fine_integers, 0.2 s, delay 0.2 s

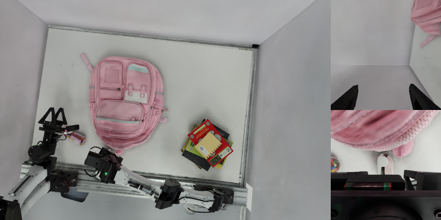R 146 138 77, 2 26 -97, -44 -87 -24, 66. L 344 361 207, 99 -10 3, 3 0 -100, 79. Camera 357 -126 1174, 4 1 -100, 10 -99 -1
14582,13794,7691,-28107,6475,600,6647,34378,36096,20701,-11338,12579,-12898,7859

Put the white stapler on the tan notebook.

13917,14872,3424,-28264,6033,1173,6578,34372,36088,20687,-11331,12577,-12897,7957
